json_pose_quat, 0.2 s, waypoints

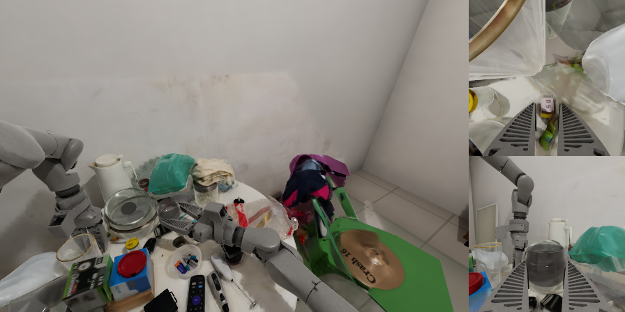R 506 243 152, 37 93 0, 93 -37 0, 69. L 461 518 21, -10 -5 -99, -16 99 -3, 43. Base. Camera 42 23 642, 87 0 -50, 0 -100 -1
{"right": {"position": [0.506, 0.243, 0.152], "rotation": [0.398, -0.586, -0.396, -0.585], "gripper": 0.069}, "left": {"position": [0.461, 0.518, 0.021], "rotation": [0.054, 0.077, -0.995, 0.021], "gripper": 0.043}, "base": [0.000, 0.000, 0.000]}

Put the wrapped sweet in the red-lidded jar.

{"right": {"rotation": [0.397, -0.586, -0.396, -0.585], "gripper": 0.028}, "left": {"position": [0.461, 0.518, 0.019], "rotation": [0.053, 0.077, -0.995, 0.020]}}
